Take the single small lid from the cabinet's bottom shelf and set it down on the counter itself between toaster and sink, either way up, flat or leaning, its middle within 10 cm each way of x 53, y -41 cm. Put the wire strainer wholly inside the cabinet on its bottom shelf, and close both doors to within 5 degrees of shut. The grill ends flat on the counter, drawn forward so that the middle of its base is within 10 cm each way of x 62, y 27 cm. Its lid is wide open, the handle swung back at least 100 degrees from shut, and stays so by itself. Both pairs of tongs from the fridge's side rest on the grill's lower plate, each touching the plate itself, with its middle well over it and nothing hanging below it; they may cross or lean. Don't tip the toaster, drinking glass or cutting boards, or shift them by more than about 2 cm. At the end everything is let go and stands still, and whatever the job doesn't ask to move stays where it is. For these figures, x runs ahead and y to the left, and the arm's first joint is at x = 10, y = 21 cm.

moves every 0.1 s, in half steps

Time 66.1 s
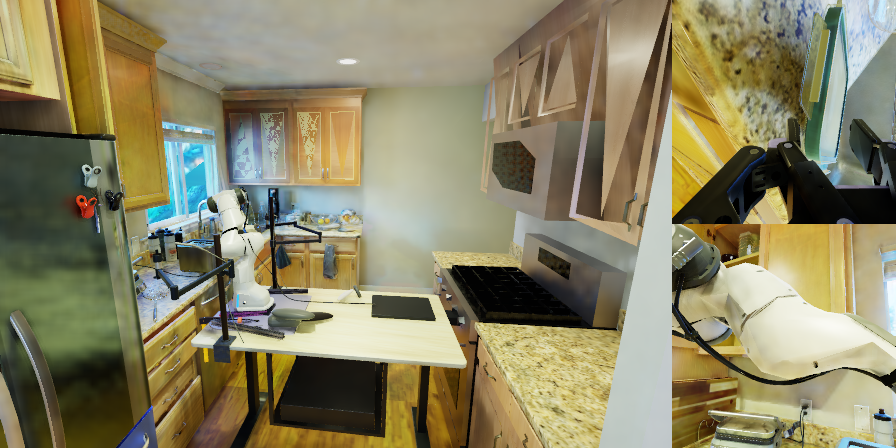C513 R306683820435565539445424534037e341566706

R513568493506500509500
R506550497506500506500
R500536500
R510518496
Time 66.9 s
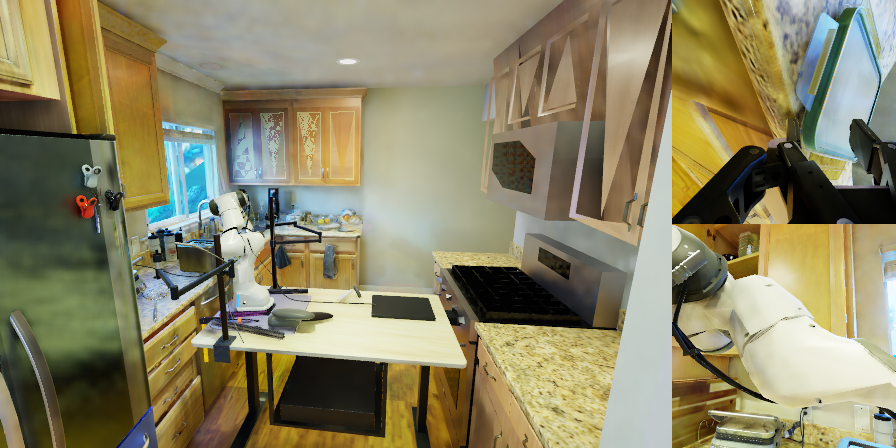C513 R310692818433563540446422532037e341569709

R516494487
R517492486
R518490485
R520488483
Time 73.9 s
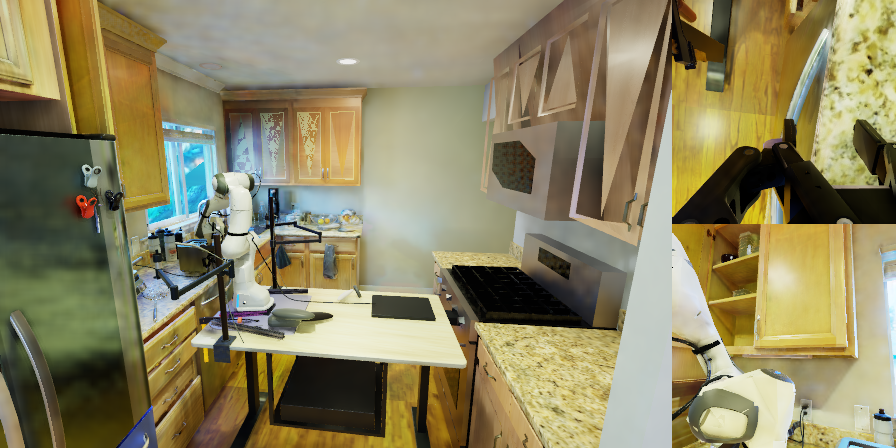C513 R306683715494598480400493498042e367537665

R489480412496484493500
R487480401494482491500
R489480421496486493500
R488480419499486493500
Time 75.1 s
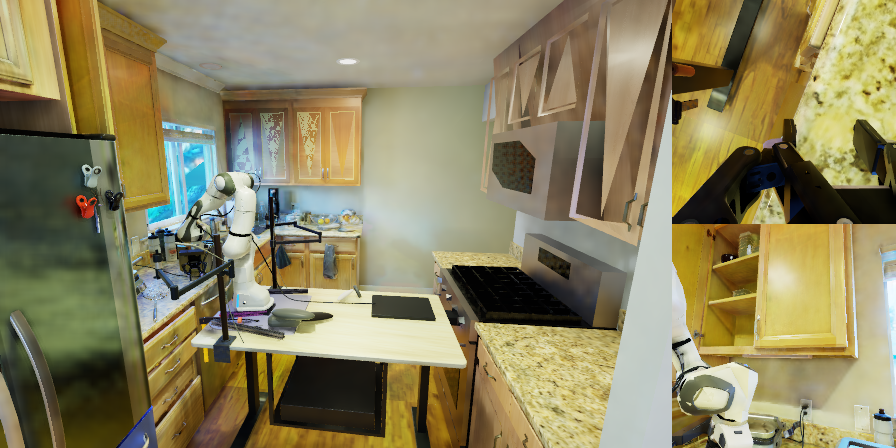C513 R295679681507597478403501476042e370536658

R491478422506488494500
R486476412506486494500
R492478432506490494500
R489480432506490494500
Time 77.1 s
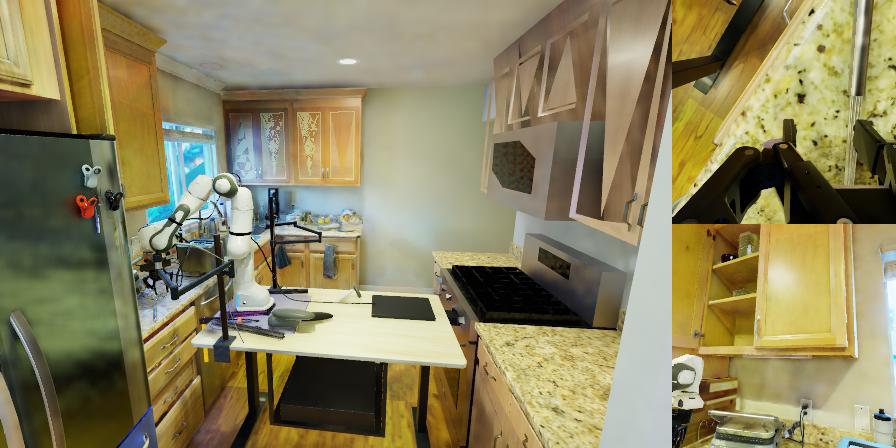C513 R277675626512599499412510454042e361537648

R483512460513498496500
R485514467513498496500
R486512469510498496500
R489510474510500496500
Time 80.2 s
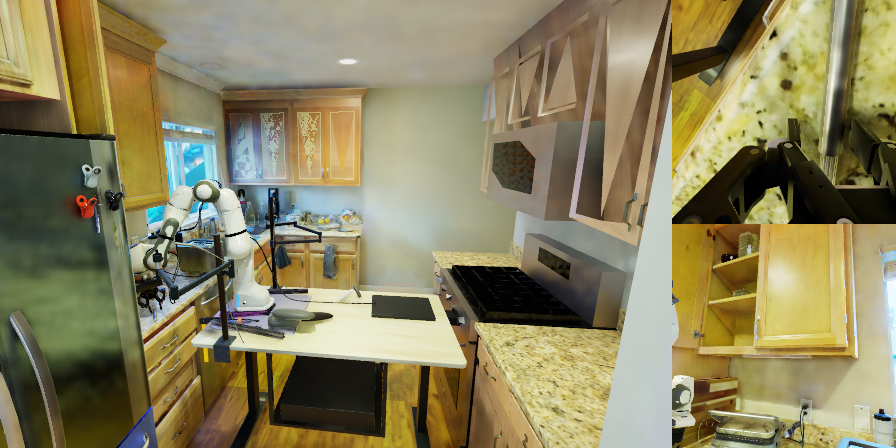C513 R273695618517598508414519452037e338545643

R486518500497500506500
R487508501499500507500
R490506501499500507500
R490506501497500506500
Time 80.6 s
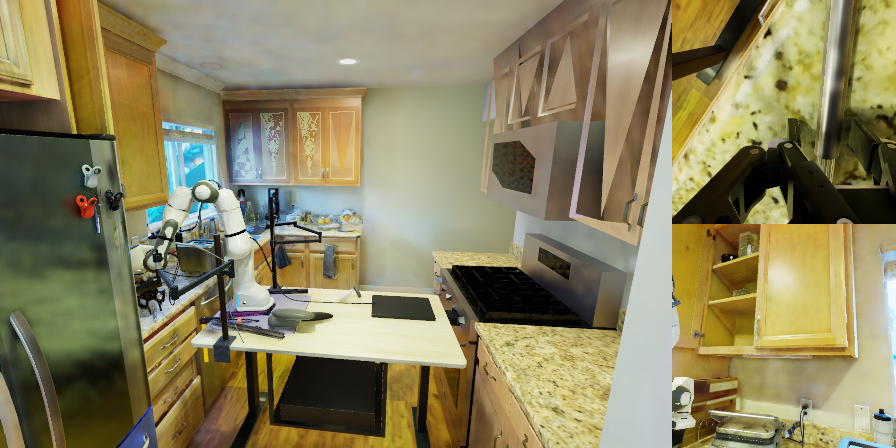C513 R272696617516598509414518452037e336545643

R492504500497500506500
R492504500497500506500
R492504500497500506500
R494504503
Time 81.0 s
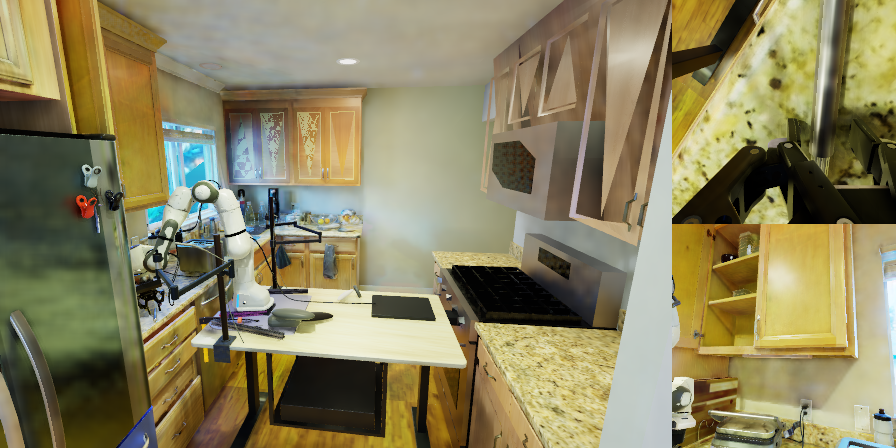C513 R271696617515599508414517452037e336545643

R500504503
R503504503
R506504503500498500491
R506504503500498500491
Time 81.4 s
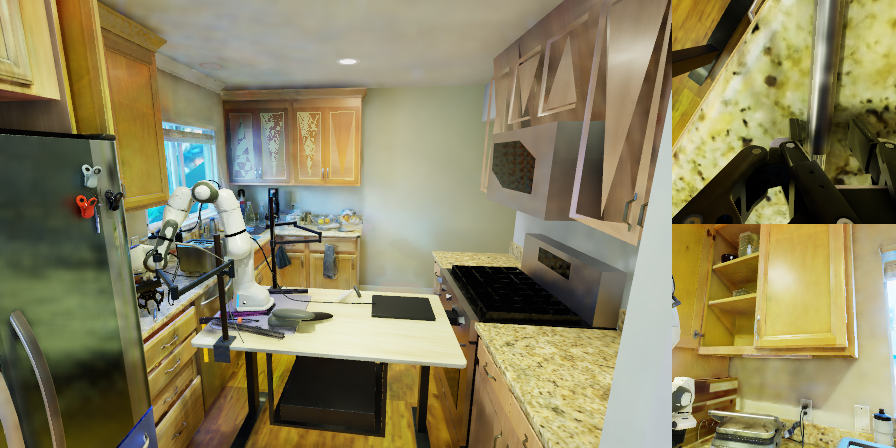C513 R270696617514599507413515452031e336545643

R507504501500498500493
R508504503
R508504503
R508504503
R508504503
R508504503
R508504503
R508504503
R508504503501498499472
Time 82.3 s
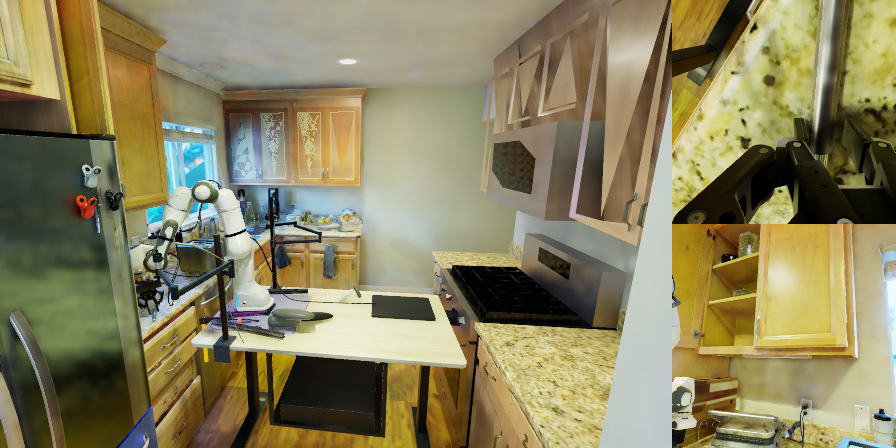C513 R270696617513599507413515452027e336545643

R508504503501498499472
R511504503501498499475
R511504503500500497483
R511504503500500497483
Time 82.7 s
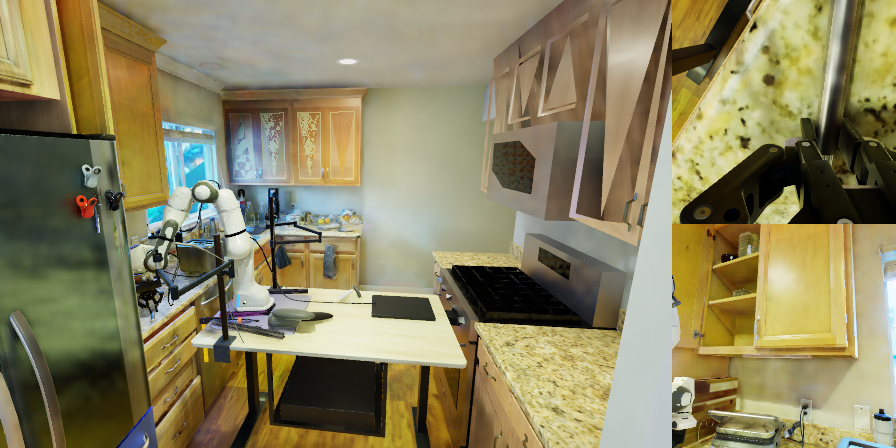C513 R270696617513599507414515452018e336545643

R511504503500500497483
R511504503
R511504503
R511504503
R511504503
R511484503
R511464503
R511418503
R510374501
R508380500
R509404497
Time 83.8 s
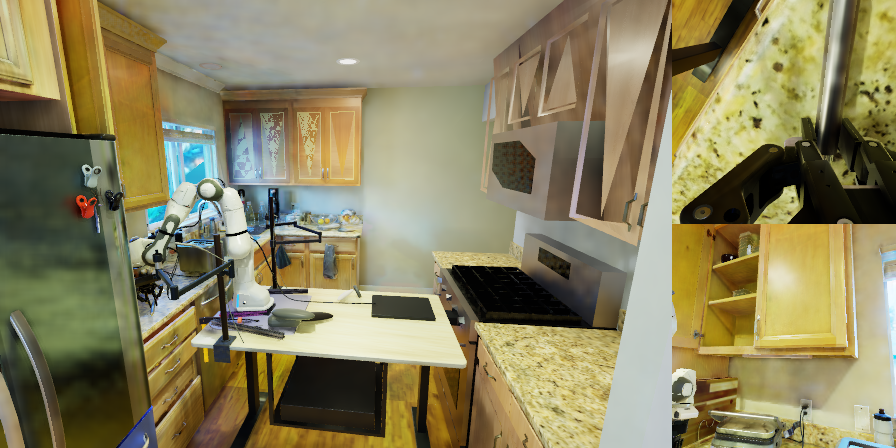C513 R270686618513599508413515453018e343542644

R511438494
R514466494
R516478493
R513480493
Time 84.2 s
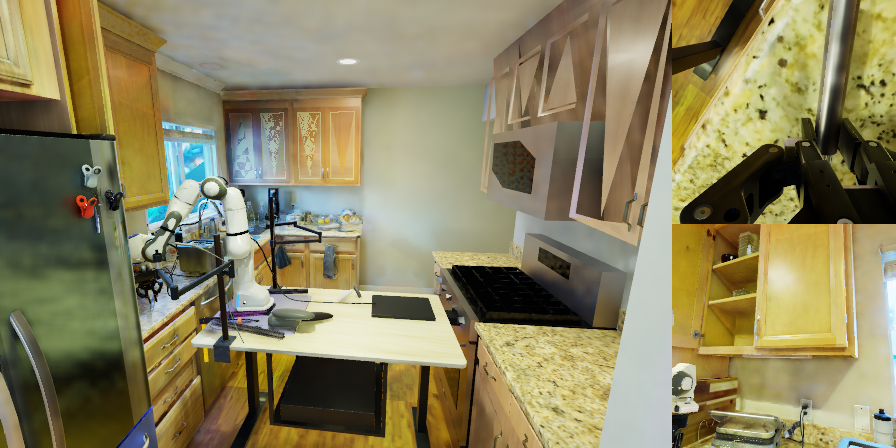C513 R270683618513599508413515453018e347541644

R509480494
R503480497
R500486500
R499492501
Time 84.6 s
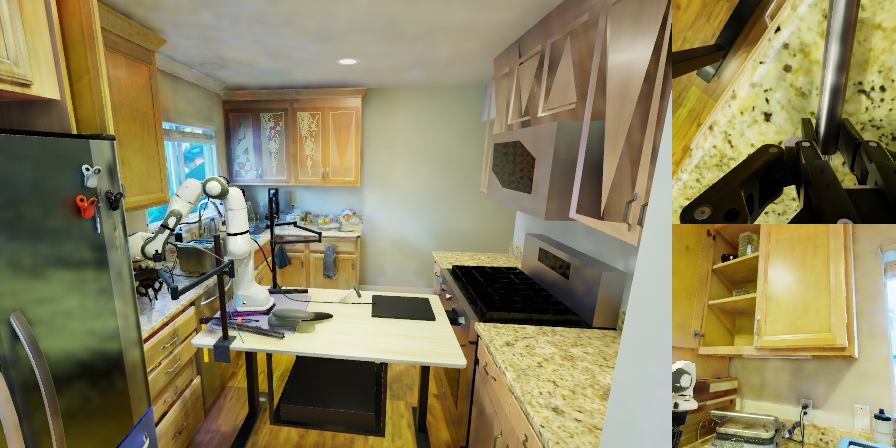C513 R271680617514599507414516452018e349540645

hold
R497504503
R499504501
R500504500
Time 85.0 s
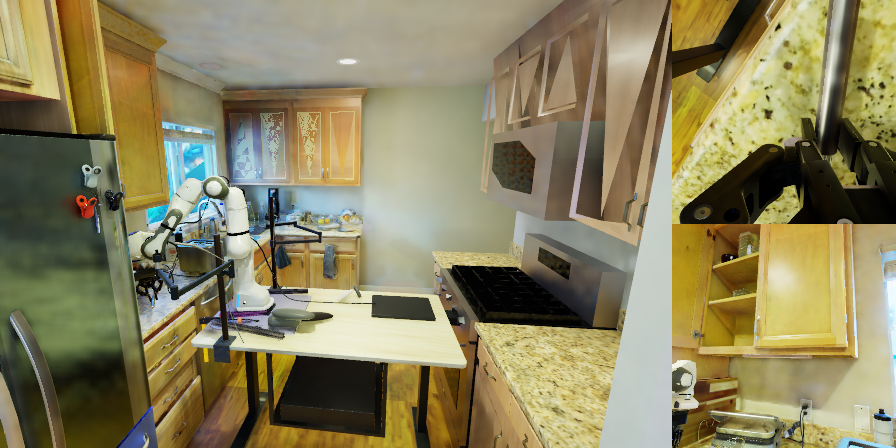C513 R271680618514599507414516452018e349540645

R500504500
R499504499
R500504500
R500504500
R500504500
R499504499
R499504499
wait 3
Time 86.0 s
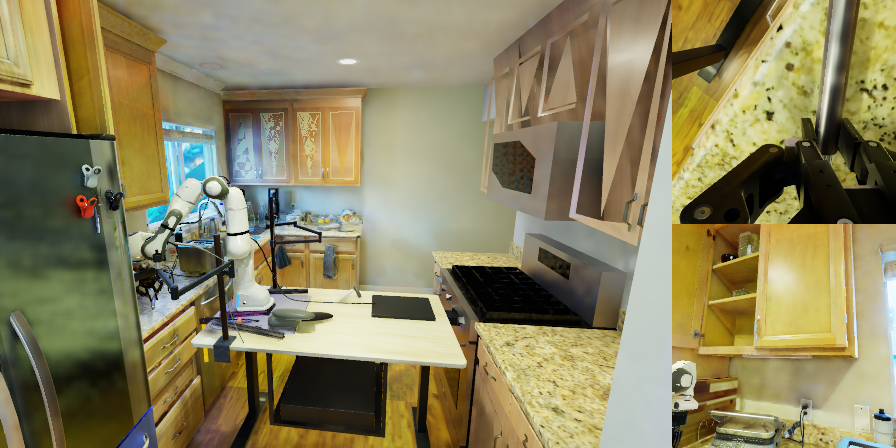C513 R272680618515599507414516452018e349540645

R496500499
R496500499
R506454511501492504490
R514410523504484507490
R528370540511472511490
R542342551515462516490
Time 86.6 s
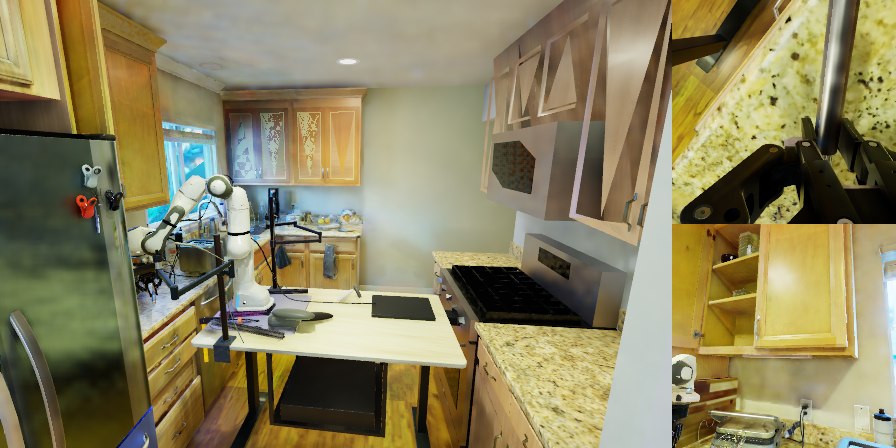C513 R271671619512599510418515445018e357538646

R549332556520456520490
R552334556524454521490
R546336547527452521490
R538338538527452521490
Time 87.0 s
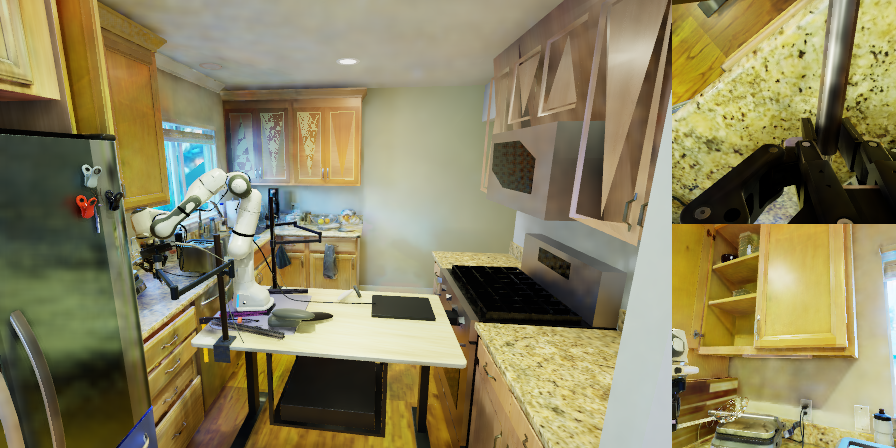C513 R275647625500598521431515429018e380536648

R522340526527452519490
R511340520528452517490
R494338511528452514490
R482336504530452513490
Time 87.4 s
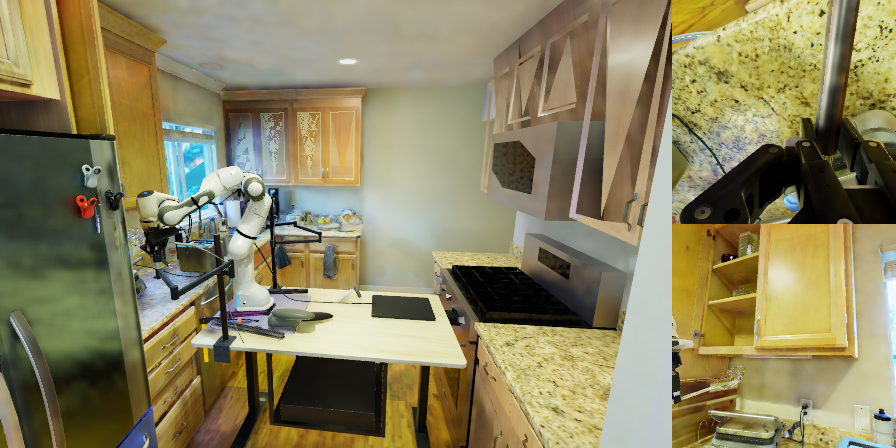C513 R276624627485594531449520416018e395538649

R466338500530454510490
R456340495530454507490
R443346494530454504490
R434348492531454503490
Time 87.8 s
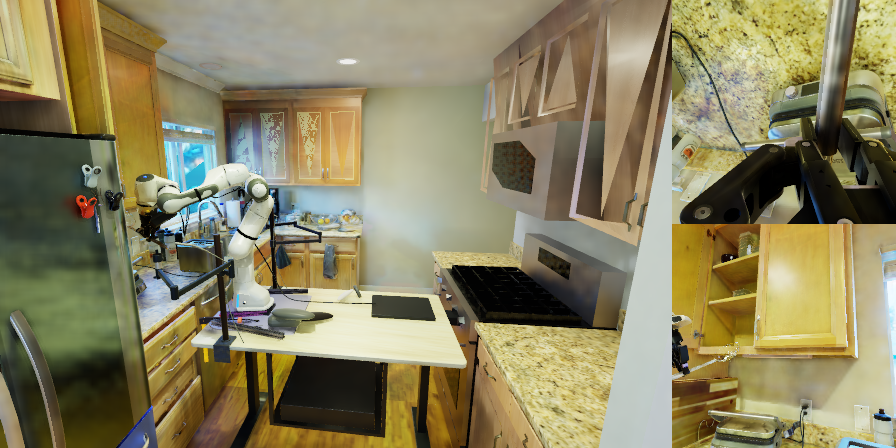C513 R270601626472588539469530410018e398539650

R421356491531454500490
R411364489531454497490
R400376489531454495490
R390386491531454492490
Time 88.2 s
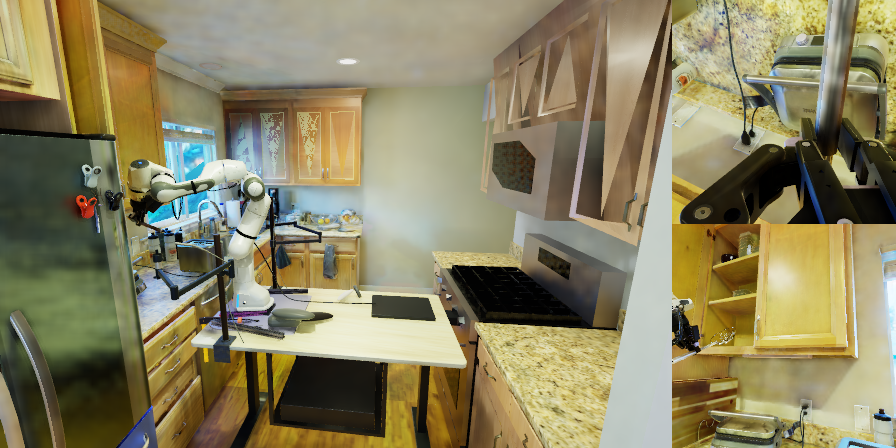C513 R259581625461582543492543410018e393537649

R381396493530454490490
R374404498530454487490
R377418503527460487490
R383432509526464489490
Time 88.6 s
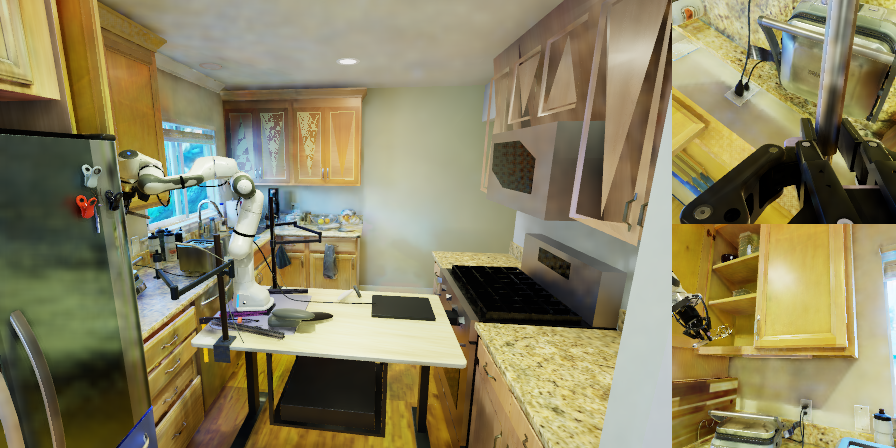C513 R244568624455578544515555418018e381536647

R394444509523470489490
R395452511521470490490
R395456511521470490490
R395458511518470490490
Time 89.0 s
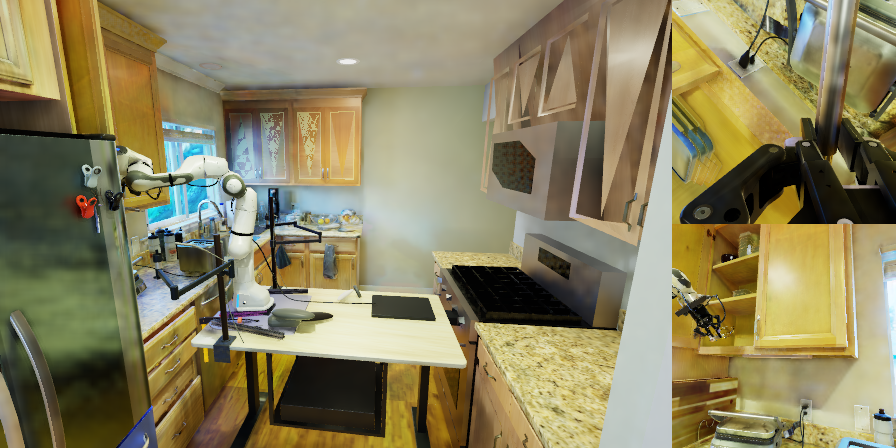C513 R231563625453576544531561427018e369536646

R391464512518472490490
R385468512518472490490
R380474512520472492490
R404478508514478494490
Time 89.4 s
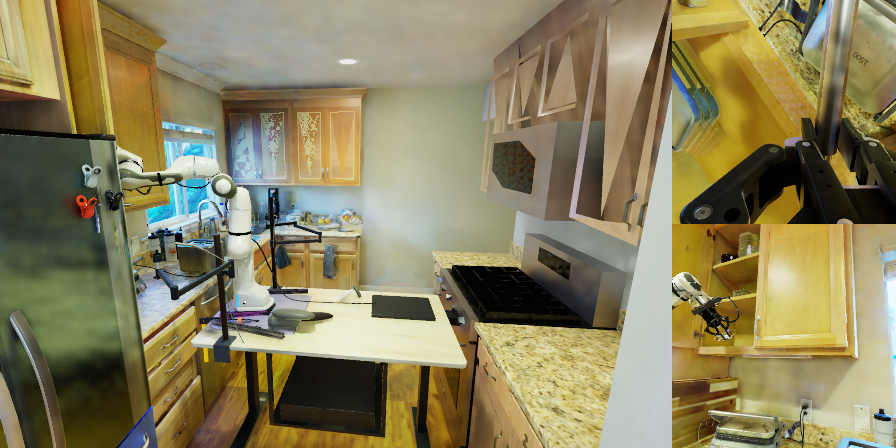C513 R218561627452576544545565438018e357538644

R402484506513480496490
R400484506513480496490
R390484508513478496490
R407486505511482497490
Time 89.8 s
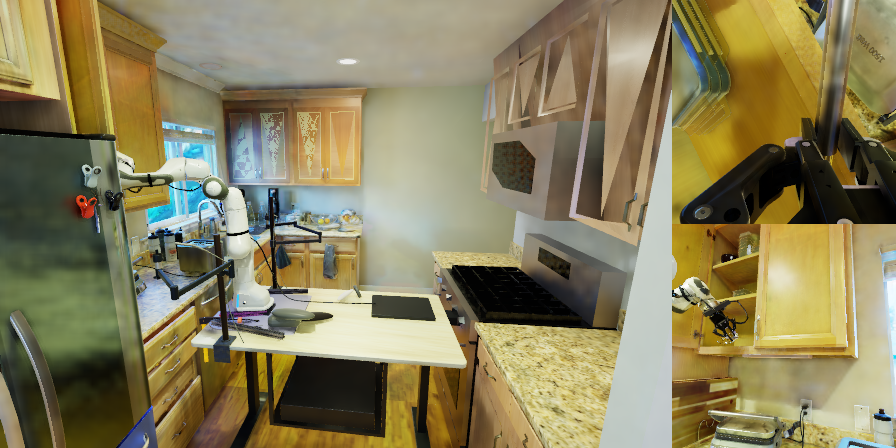C513 R206561629451576543554565446018e346541643

R400490501510486499490
R401490496508488500490
R404490494508490500490
R412492491506492500490
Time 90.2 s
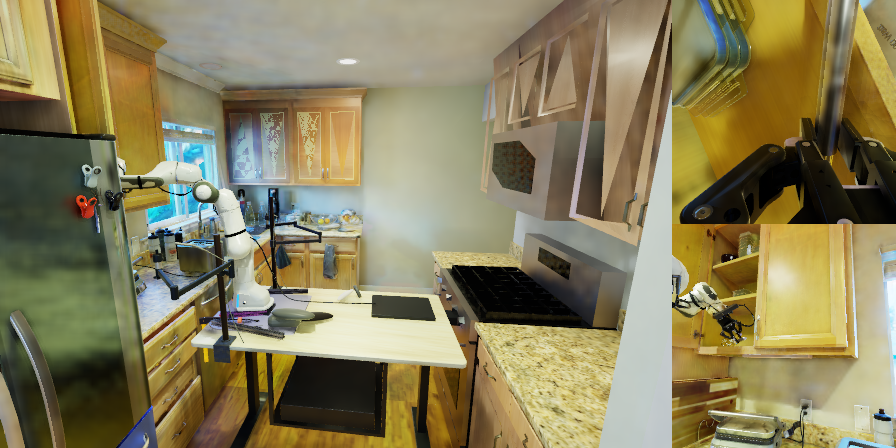C513 R194562630450576543558566452018e335546642

R432490488506494500490
R444492485
R455494486
R461494486
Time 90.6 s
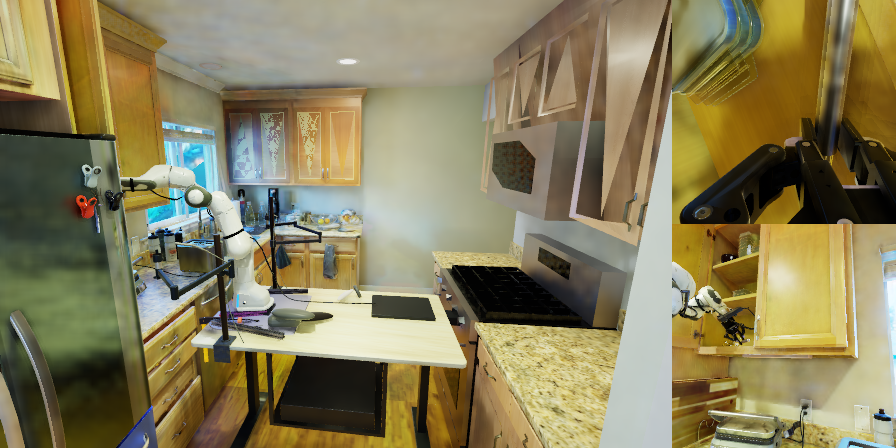C513 R187563629450576542560565453018e327551640

R465494487
R472492488504500504490
R473492490504500504490
R476492490504500504490
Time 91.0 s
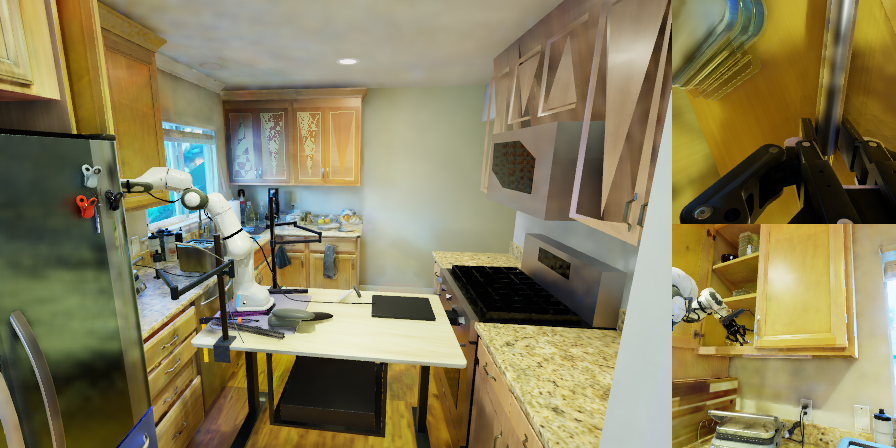C513 R184565629450576541560565453018e323555639

R476494490506500503490
R479494490507500504490
R482494490507500504490
R486492491506500503490
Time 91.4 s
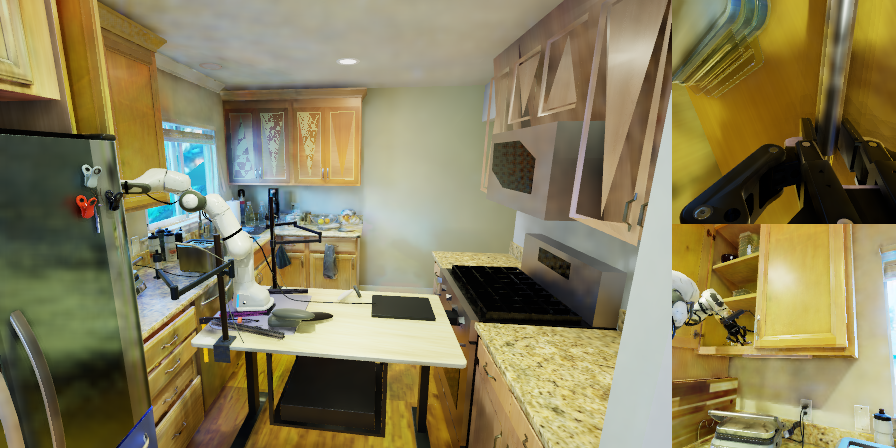C513 R182565629450576541560565453018e321557639

R489492491506500503490
R492492491506500503516
R494490491506500503516
R494490491506500503516
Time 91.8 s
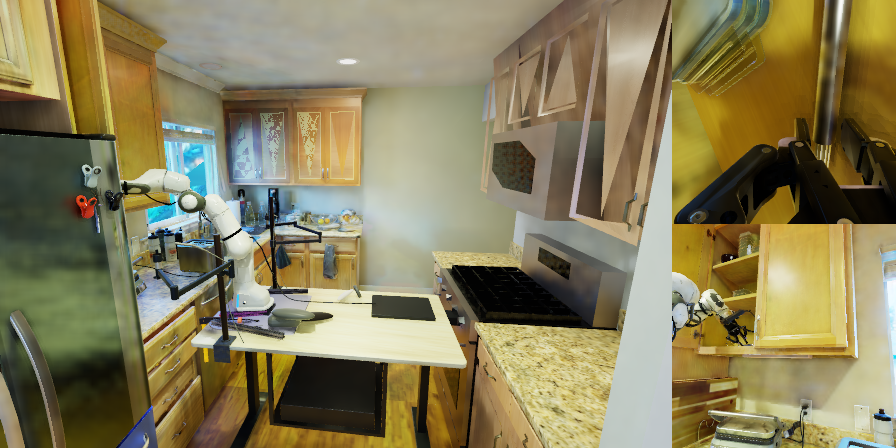C513 R181565628450576541559565453029e320558638

R496492493506500503508
R496498496
hold
hold
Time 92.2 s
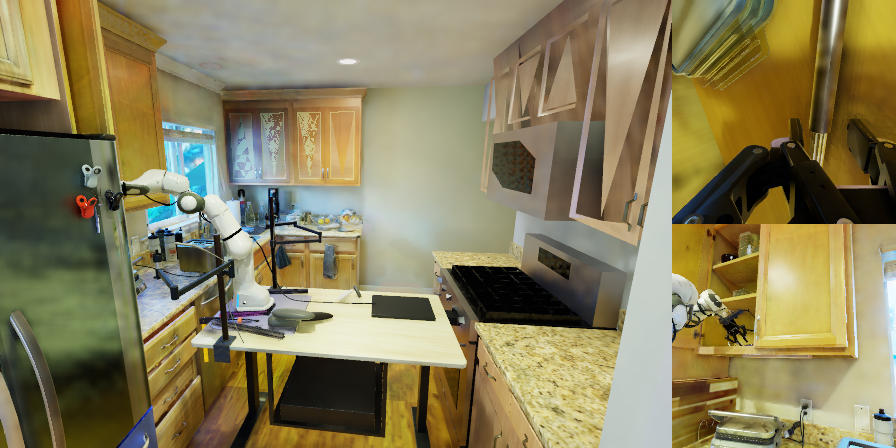C513 R181564627449574543559567454034e320559637

hold
hold
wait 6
R518494487
R534490478
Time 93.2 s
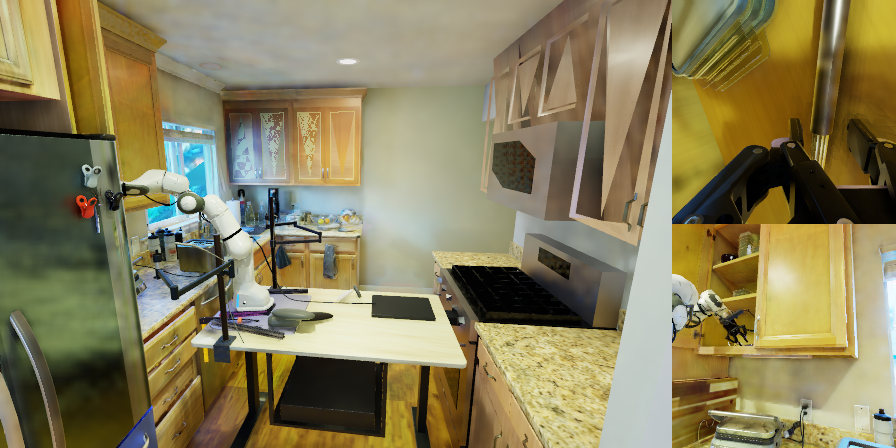C513 R181564627449574543559567454034e320558637

R551486466
R565484461
R584486460497502500500
R598488460494504500500
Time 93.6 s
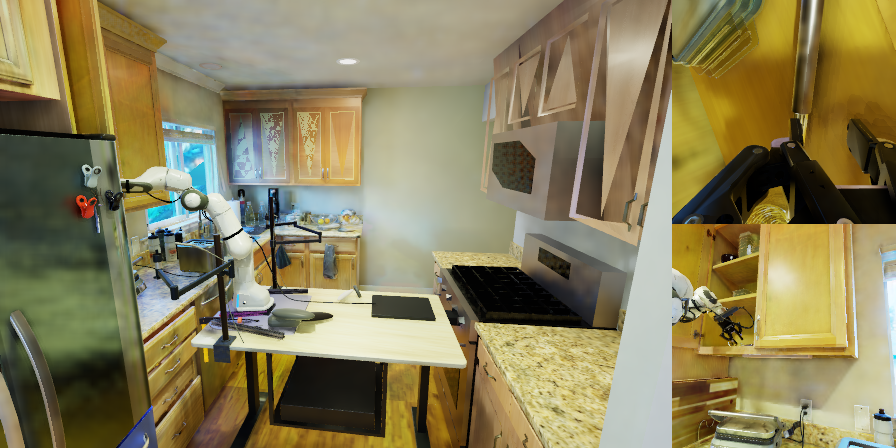C513 R187561621448574542559567455034e325554636

R609490463492504500500
R594498472493504499500
R595500471489502500500
R595500468484500501500
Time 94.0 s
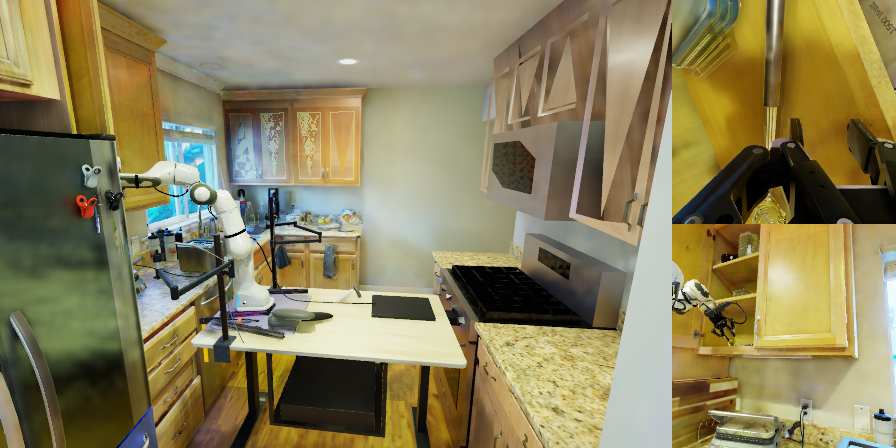C513 R198558616448576540560566454034e335547638

R599500461480500503500
R581500471482500504500
R584502468480498506529
R585504464476498507529
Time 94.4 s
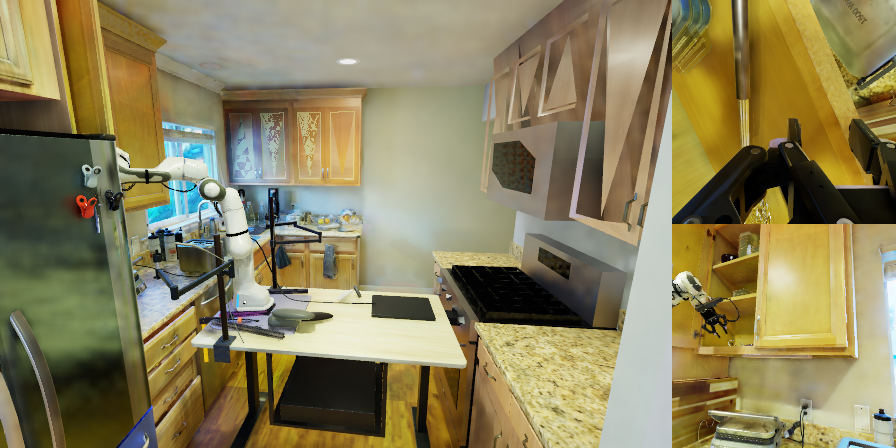C513 R209555610447578533560562450041e346542640

R591506458472498505526
R577508469477500505518
R581510468476500504510
R582514464475500505500
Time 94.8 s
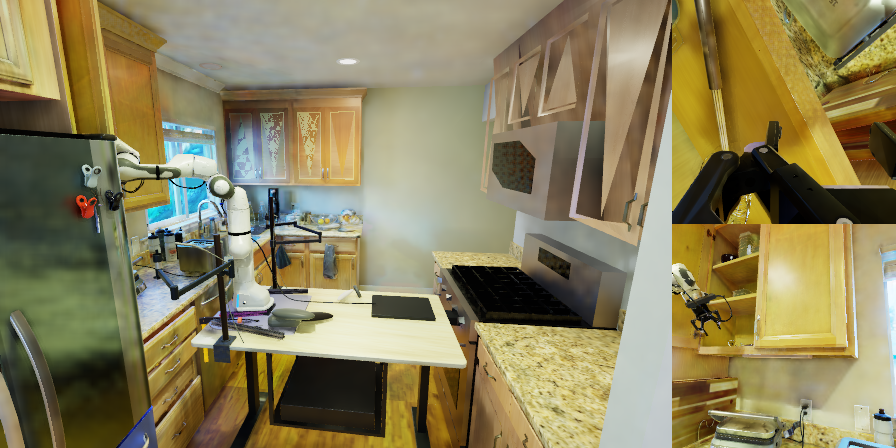C513 R218554604445580524560558445063e355538642

R588516455469500505500
R572514468475500505500
R578516468475502505500
R582520464475502505500
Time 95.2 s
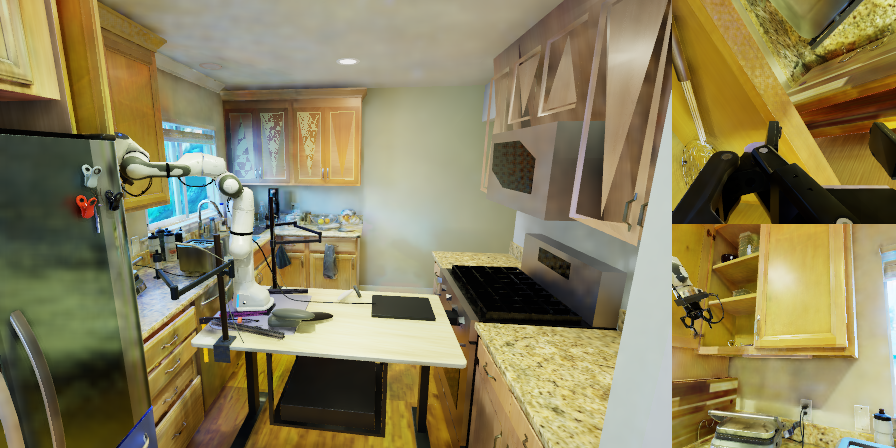C513 R229554597444582512561551439063e367536645

R589522457470500504500
R575520465476502504500
R578522465475502505500
R582524461472502505500
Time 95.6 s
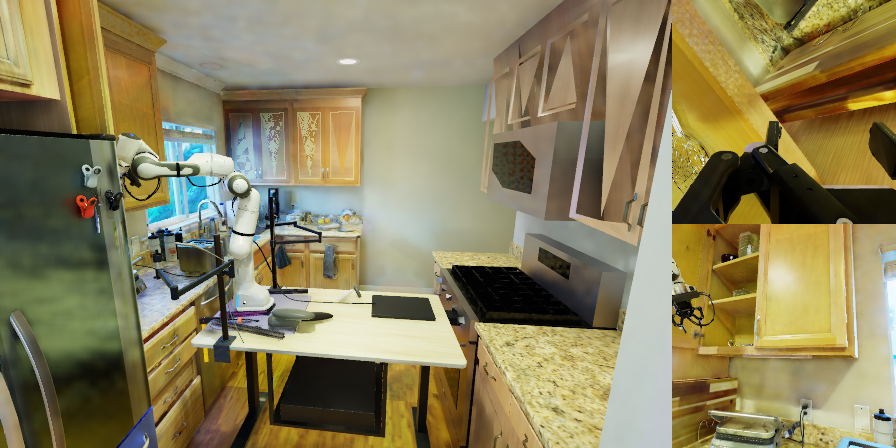C513 R239555591443582502562545435063e377535647

R589528454469502505500
R572524468476502504500
R577524469476502504500
R578526468473502504500
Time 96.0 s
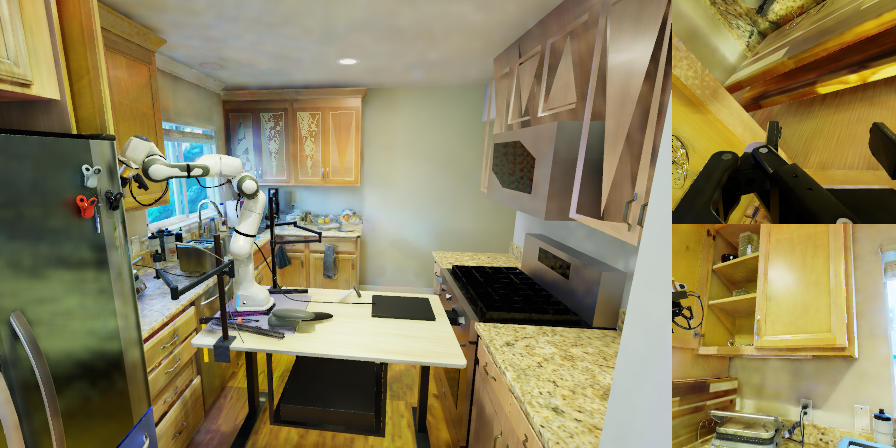C513 R248556585442581494562540432063e385536649

R587528460470502504500
R571526472475504503500
R575526474473504504500
R578526471473504504500
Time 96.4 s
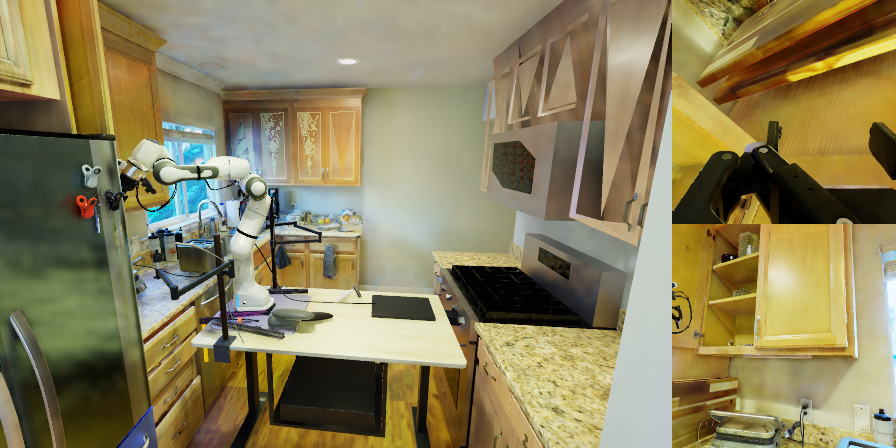C513 R260558577441579484563532429063e395538652

R585528464470502504500
R571526475475504503500
R574526475475504503500
R577526472473504504500
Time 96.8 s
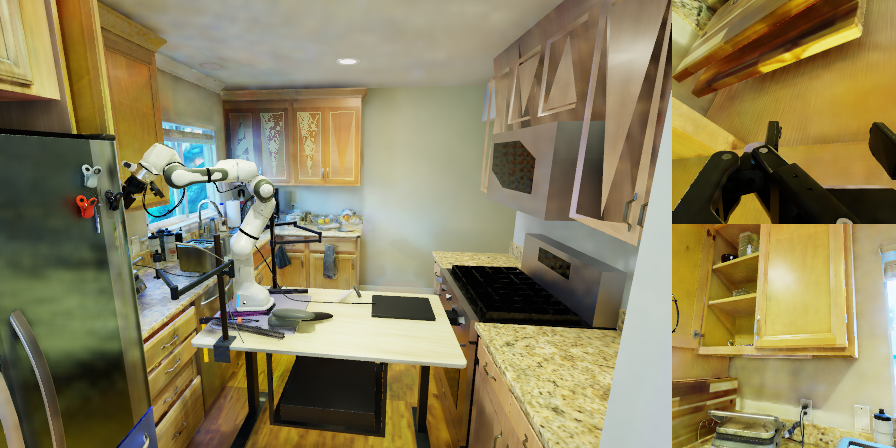C513 R270560572440576475563525427063e403540656

R585528464472504503500
R569526474477504503500
R574526475477504503500
R575526474476504504500
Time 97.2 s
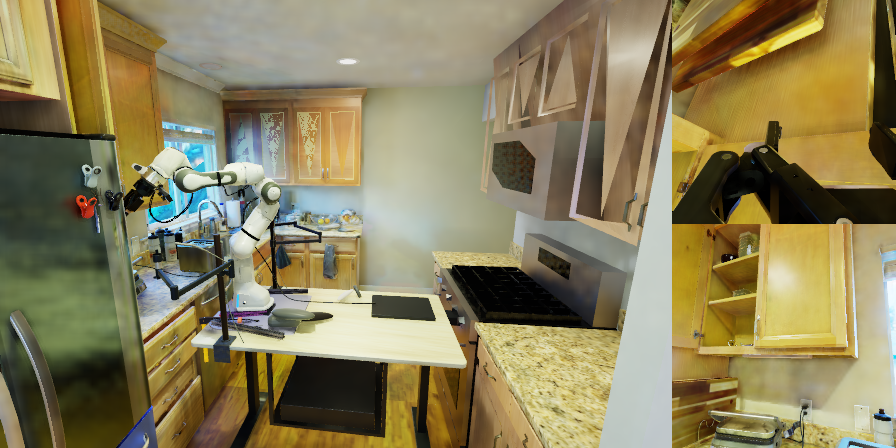C513 R281562566440573467564519425063e410544661

R582528467473504504500
R567524476477506503500
R571524478476506504500
R572522476475506503500
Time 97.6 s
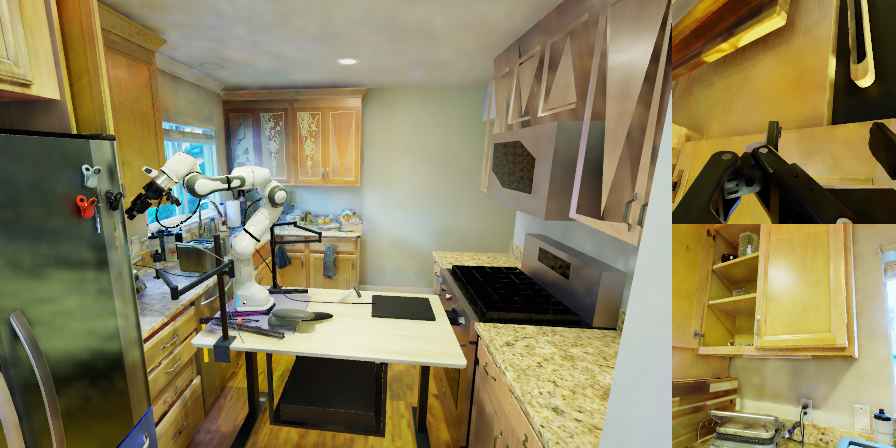C513 R291563560439569460564513424063e416547664

R575522471475504503500
R565522478477504503500
R552520479480506503500
R540518480480506503500
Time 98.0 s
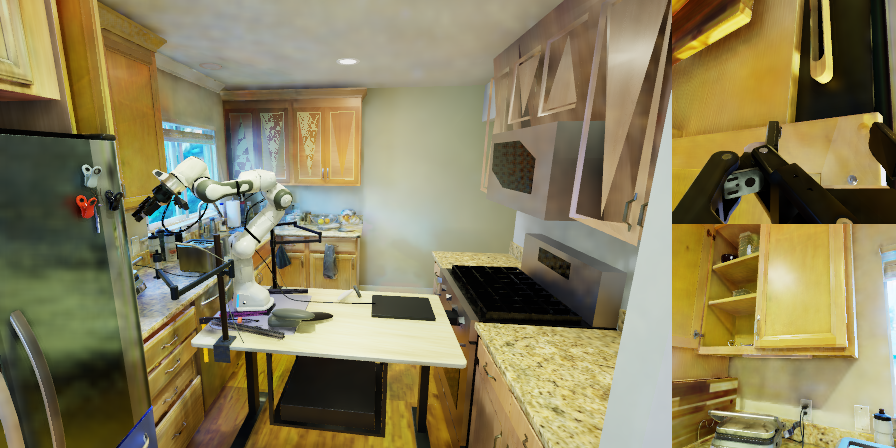C513 R301564555438564454565508424063e421551668

R531516480483506503500
R524516485484506501500
R518514487486506500500
R516514490486506500500
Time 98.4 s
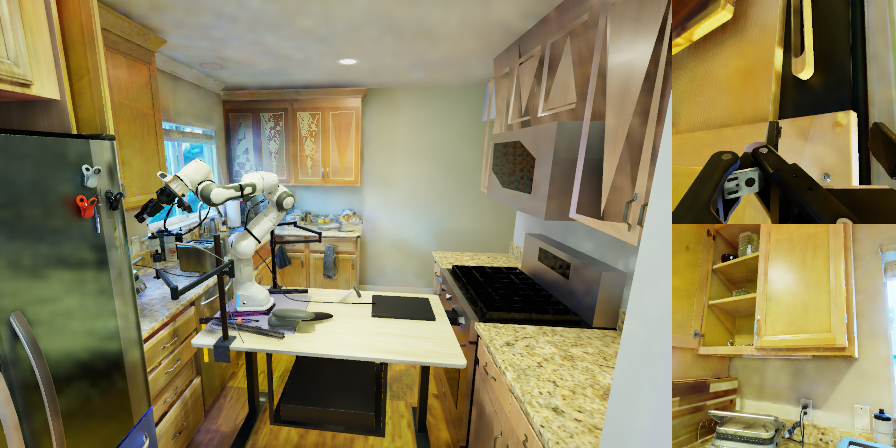C513 R305565551438561451565505424063e423553668

R514512492487506501500
R514514492489506500500
R514514492489506500500
R511512494489504500500
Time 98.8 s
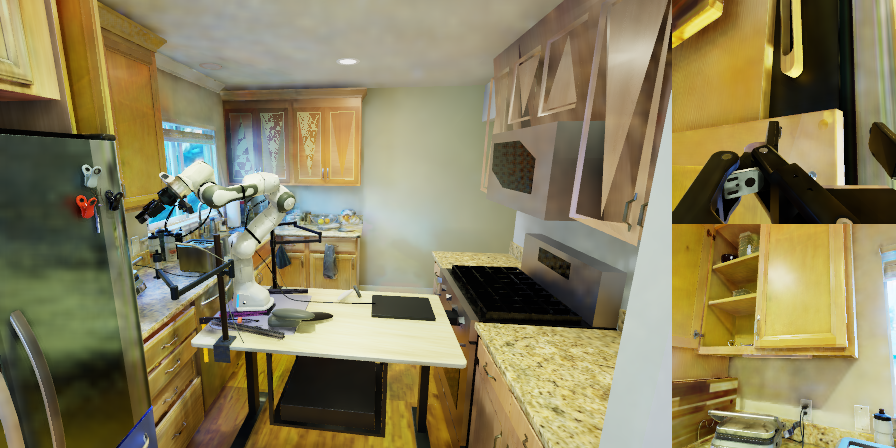C513 R308565549437559450564504424063e423553668

R507512499490504499500
R503512503492506500500
R500512506493506499500
R500512506493506499500
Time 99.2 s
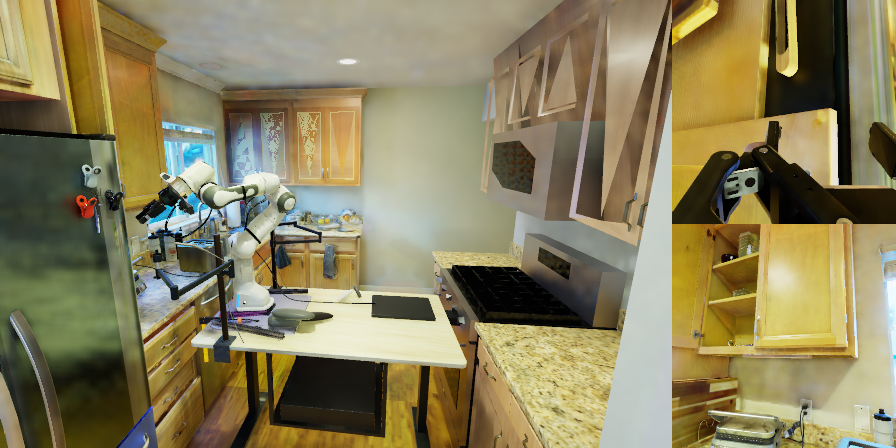C513 R309565548437559449565503424063e424554669

R497512506493506499500
R497512506493506499500
R497510506494504500500
R497506506
